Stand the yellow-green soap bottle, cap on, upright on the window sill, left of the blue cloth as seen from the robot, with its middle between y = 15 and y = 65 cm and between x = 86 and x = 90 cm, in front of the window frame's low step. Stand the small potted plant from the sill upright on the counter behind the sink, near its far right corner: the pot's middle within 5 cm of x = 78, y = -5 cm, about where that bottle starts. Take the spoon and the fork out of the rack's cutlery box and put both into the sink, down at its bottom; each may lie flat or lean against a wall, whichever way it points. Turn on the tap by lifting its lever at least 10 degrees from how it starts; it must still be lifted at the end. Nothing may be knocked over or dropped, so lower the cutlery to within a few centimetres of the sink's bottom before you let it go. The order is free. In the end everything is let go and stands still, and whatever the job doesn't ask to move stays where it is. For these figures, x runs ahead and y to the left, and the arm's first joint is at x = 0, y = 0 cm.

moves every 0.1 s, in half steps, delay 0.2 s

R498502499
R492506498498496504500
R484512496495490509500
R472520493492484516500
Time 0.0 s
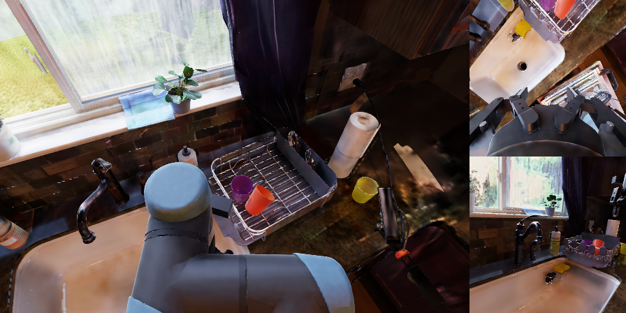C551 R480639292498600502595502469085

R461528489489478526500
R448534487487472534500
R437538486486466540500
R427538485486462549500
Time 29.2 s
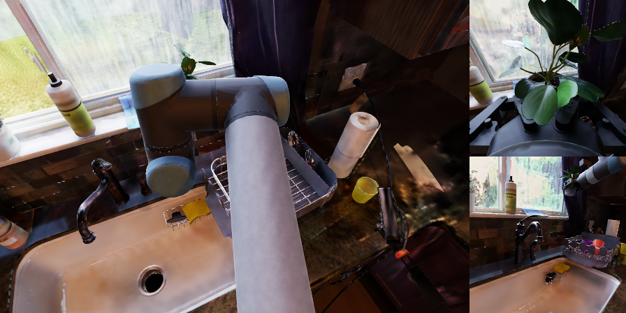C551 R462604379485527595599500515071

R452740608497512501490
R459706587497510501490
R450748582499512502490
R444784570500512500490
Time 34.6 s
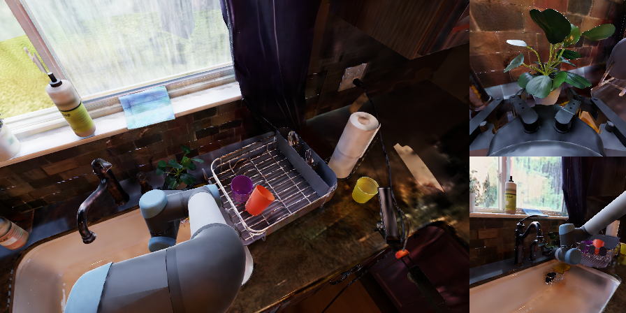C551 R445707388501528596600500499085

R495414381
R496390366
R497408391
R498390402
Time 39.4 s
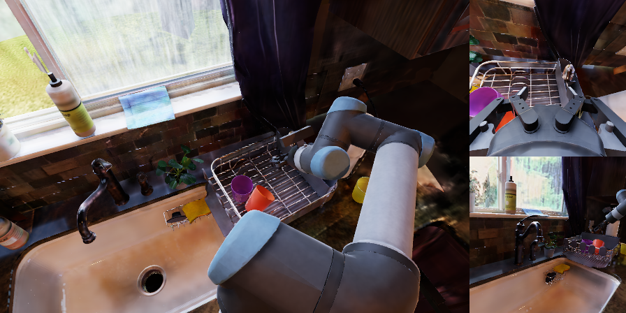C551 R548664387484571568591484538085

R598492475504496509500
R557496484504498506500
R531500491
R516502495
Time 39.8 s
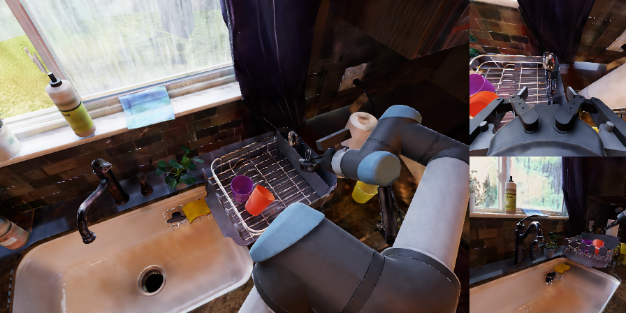C551 R564662383479569569591488540085

R508504497
R505504498
R504504500
R503504499
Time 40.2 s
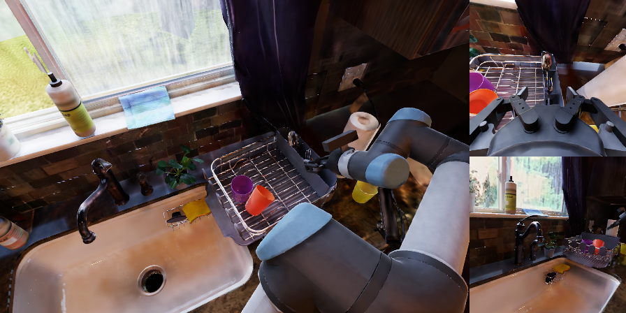C551 R566662382478568570591488540085

hold
hold
hold
hold
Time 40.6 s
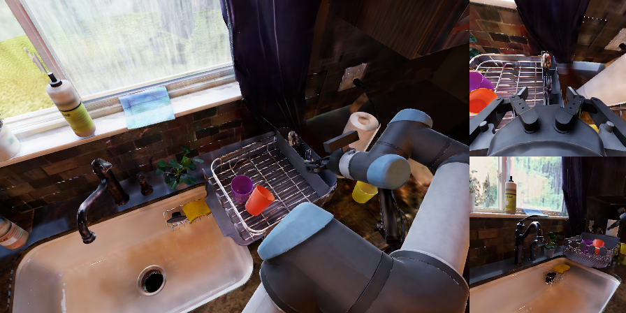C551 R566663382478568570591488540085

R495508509500500500478
R493516519500500500478
R491522527500500500478
R490528533
R489530535498500499491
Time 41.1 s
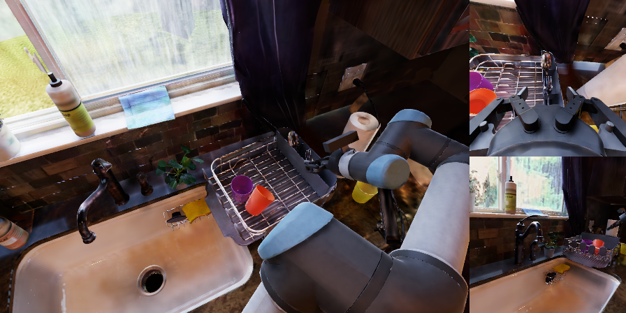C551 R566664383478568570591489540071

R489526530
R489526530500500500486
R489526530500500500486
R490528533500500500486
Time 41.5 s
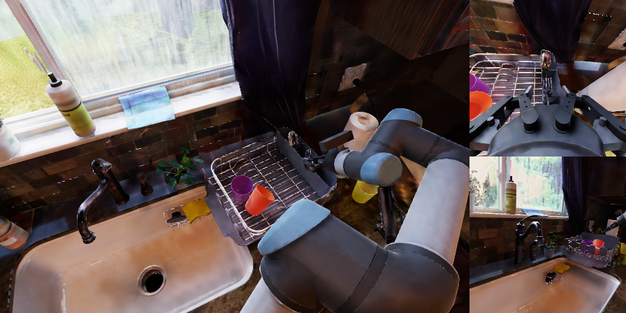C551 R565667387478568569591489540062

R491526531
R491522527
R493520523
R493516519
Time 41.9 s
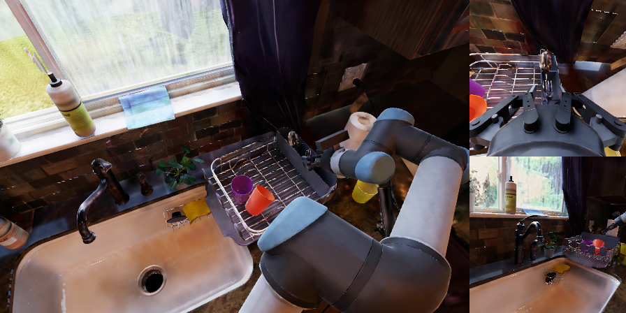C551 R564670390477568569591489541048

R494514517
R494510512501500498460
R495506511501500498460
R496504507501500498460
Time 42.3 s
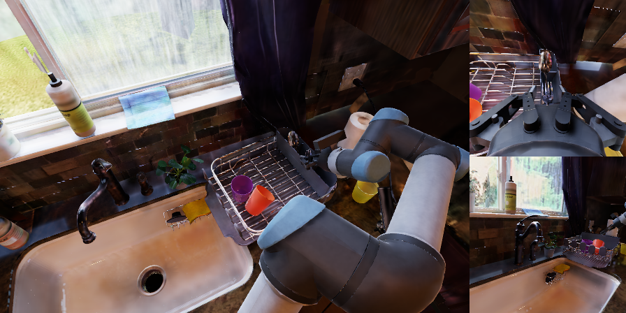C551 R563672392477568569591489541048

R497502505
R498502504500500500465
R498502504500500500476
R497502501500500500476
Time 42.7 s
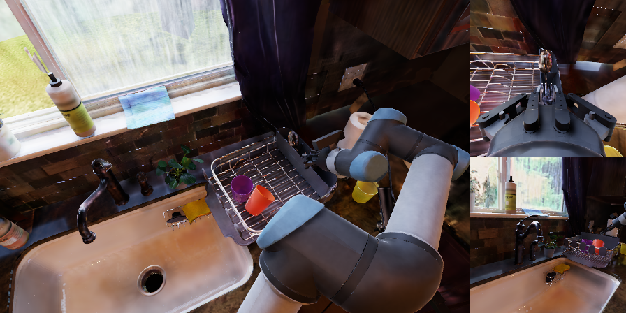C551 R563673393478568570591488541024

R497502501500500500476
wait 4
R498480499
R498462499
R500426500
R500396500
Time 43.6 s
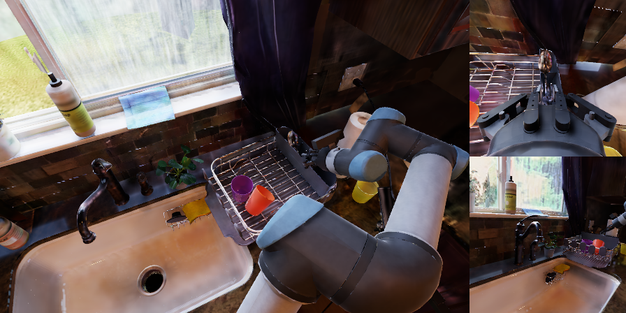C551 R563672393478568570591488541024

R501358498
R499330497
R497358496
R488350485
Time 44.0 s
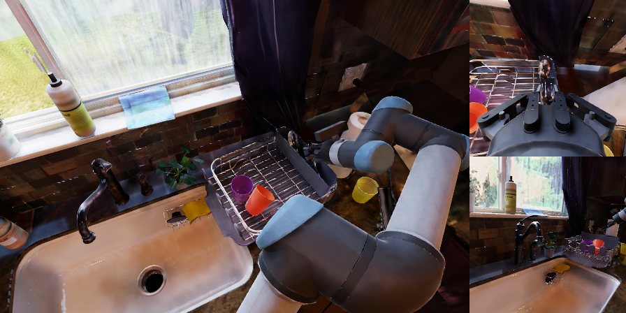C551 R563660394477569569591489541024

R477344475
R459334457
R463364461
R451362451
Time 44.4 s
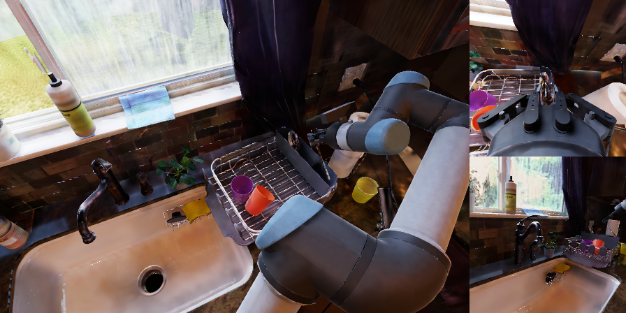C551 R562643392477569569591489541024

R462398461
R471426472
R482452482
R489470490
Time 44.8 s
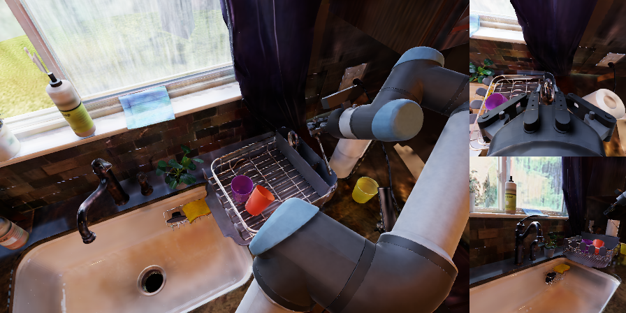C551 R557629387477569569591489541024

R495480493
R496486496
R497488496
R499492497
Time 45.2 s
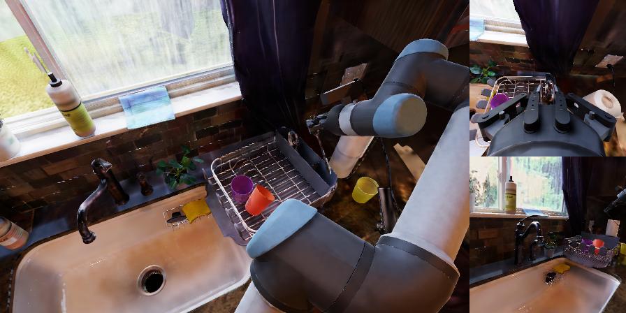C551 R556626386477569569591489541024

R499496497
hold
hold
R502504501
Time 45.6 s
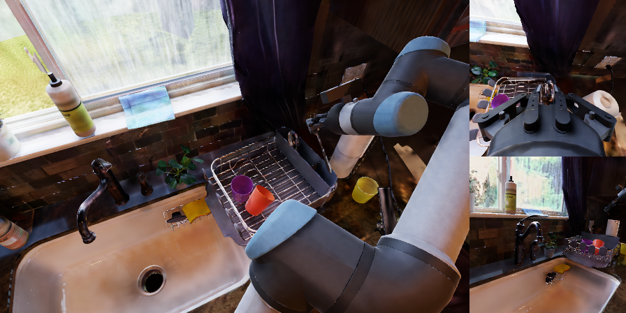C551 R555625386478568570591488540024

R502506501
R502504501
R502504501
R502504501
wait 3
R484508501498498499490
R436522499492490498490
R362542489485480495490
R276566470476466490490
R299556468479470489490
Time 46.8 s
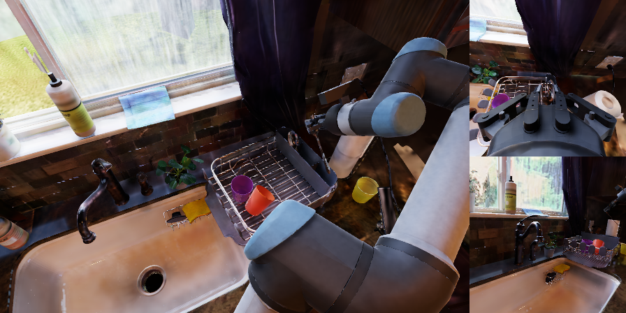C551 R552627386476570568590489543024

R240574438474458485490
R300554444479466487490
R242576403473454482490
R302558418480464486490
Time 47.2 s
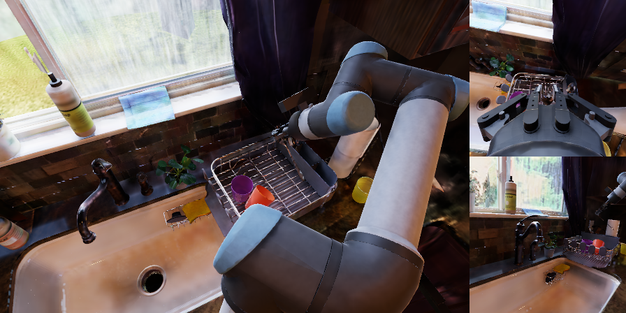C551 R524636381471577556582490556024

R245580367473450478490
R304560388479460483490
R259582329472446475490
R317562361480458481490
